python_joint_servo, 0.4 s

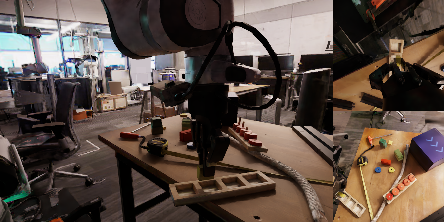R joints 13 -11 -25 -159 -12 147 28, 371 -66 54, -1 1 -100, 47 88 1, 15. Camera 64 -311 258, 63 75 -22, 76 -65 -3
arm.servo_j([0.231, -0.199, -0.432, -2.771, -0.214, 2.559, 0.481])
arm.gripper.move(0.015)

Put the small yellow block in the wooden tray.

arm.servo_j([0.224, -0.184, -0.436, -2.773, -0.231, 2.588, 0.485])
arm.gripper.move(0.000)
